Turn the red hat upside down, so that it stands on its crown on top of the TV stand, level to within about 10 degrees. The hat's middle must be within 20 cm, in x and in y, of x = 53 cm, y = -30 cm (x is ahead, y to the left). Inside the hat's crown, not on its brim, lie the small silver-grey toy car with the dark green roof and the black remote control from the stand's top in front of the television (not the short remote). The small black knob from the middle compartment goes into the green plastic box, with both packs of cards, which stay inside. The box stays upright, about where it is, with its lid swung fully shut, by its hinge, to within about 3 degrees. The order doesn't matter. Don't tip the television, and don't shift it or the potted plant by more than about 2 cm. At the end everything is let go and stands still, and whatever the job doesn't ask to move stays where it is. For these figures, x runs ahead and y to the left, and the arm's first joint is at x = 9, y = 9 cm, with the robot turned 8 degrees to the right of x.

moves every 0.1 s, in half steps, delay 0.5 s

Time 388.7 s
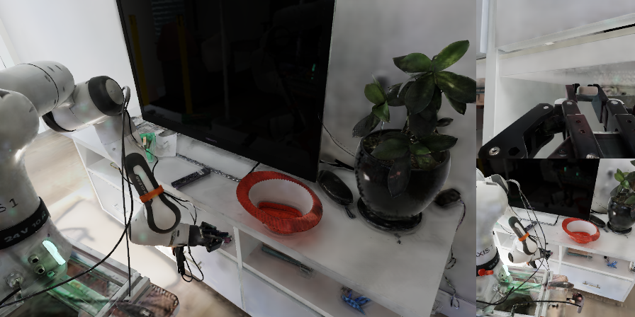C533 R472713450584546529468498595022e390569441

R486344450513510518490
R501322458511512522490
R511354476508510514490
R519346485508512514490
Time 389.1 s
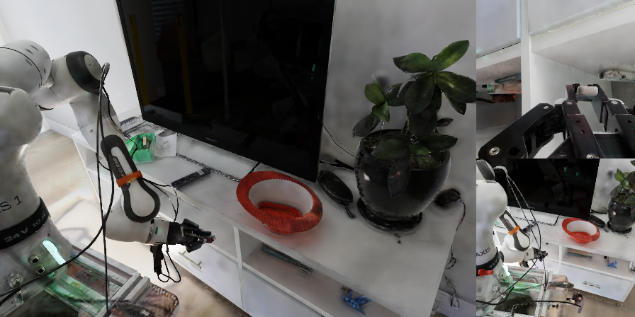C533 R460700438581551528471493596022e380553445

R530344495505514516490
R546334500501516520490
R544364505504514514490
R552360514502514514490
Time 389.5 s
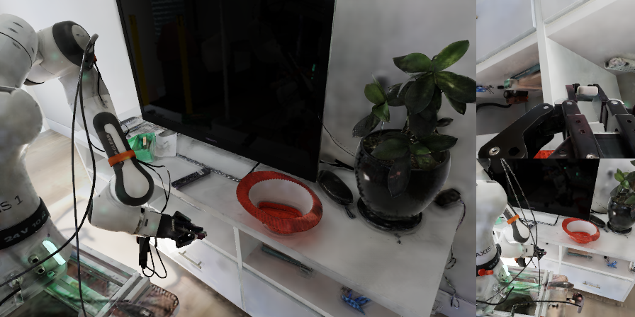C533 R456684430576560527476487596022e380535444

R556358516497514516490
R569346518493514518490
R559374522498510512490
R561370528498510514490
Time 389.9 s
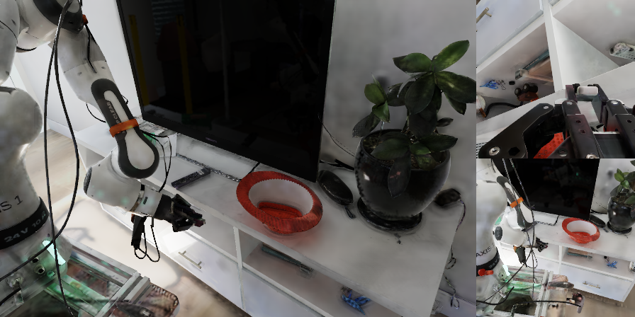C533 R459666427570568522484485597022e384514439

R573372526495510518490
R595366527493512522490
R585394531498508512490
R595420529498506508490
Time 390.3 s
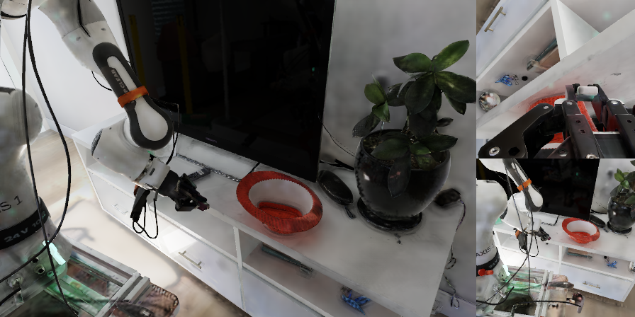C533 R464649426564576514493487599022e390495428

R597446523498504508490
R611458520494506512490
R599468519496504506490
R608482516494504506490
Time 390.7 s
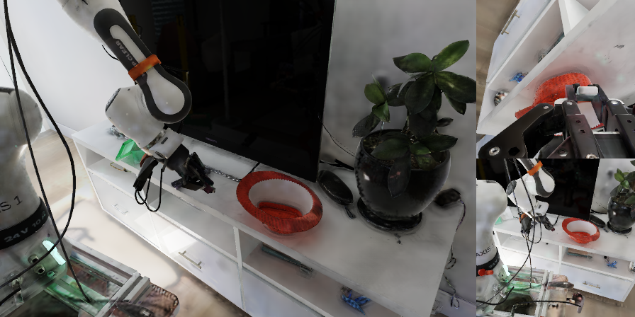C533 R472633426554584506502492600022e395485417

R607498518494502506490
R617508518492502508490
R601508519494502504490
R599524517494502504490
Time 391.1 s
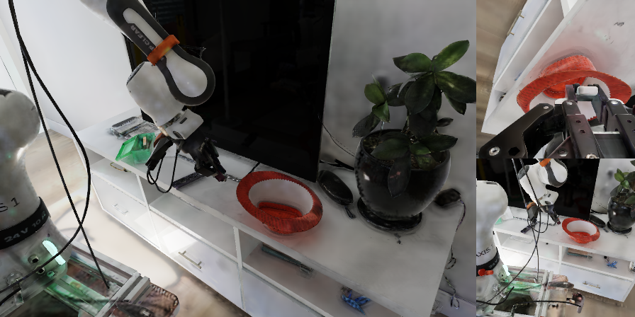C533 R481626426547588502508493599022e401484414

R595540521496500504490
R597552525496500504490
R593568523
R585582523e578596517
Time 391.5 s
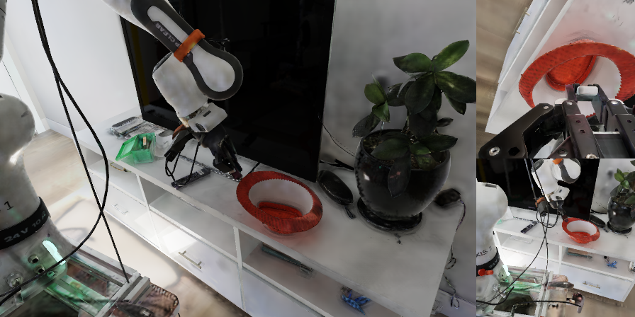C533 R493624424542591498512496599022e410488415

R573584524e570590512
R569588524
R571586524
R569582524502500492490
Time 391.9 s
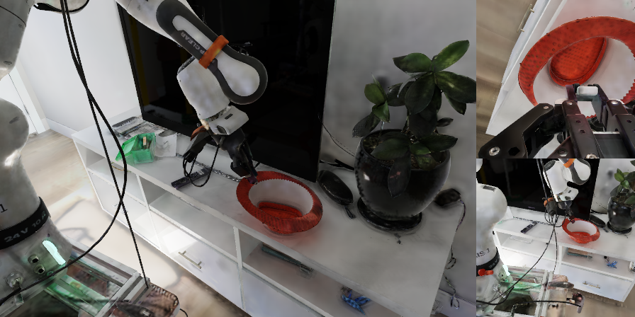C533 R503629423538592495514499599022e420497417

R561562526502500492490
R557554528502498492490
R555546530502498490490
R551542530504498490490
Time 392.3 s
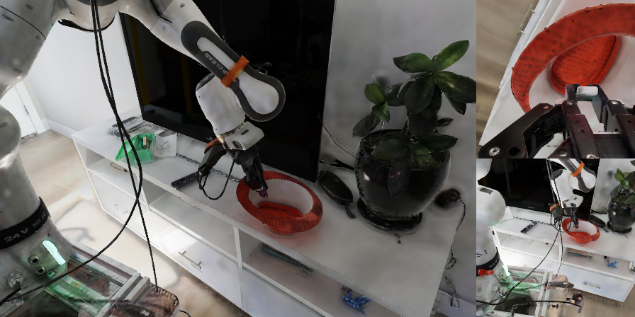C533 R509641422535593494514501599022e429507417

R547540528504500490490
R545536527504500492490
R545532525504500490490
R543530527504500490490
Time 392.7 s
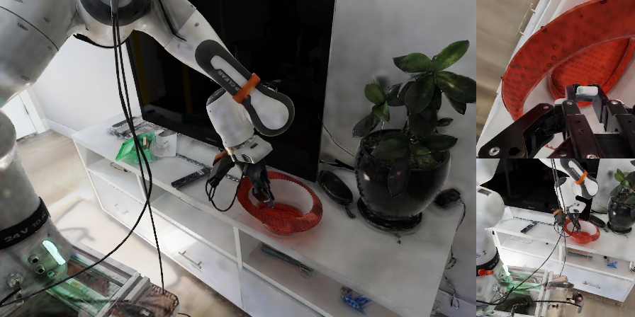C533 R513650421534594493514502599022e435515418

R539528527504500492490
R539528529506500492490
R537524527506500492490
R533518527506502492490
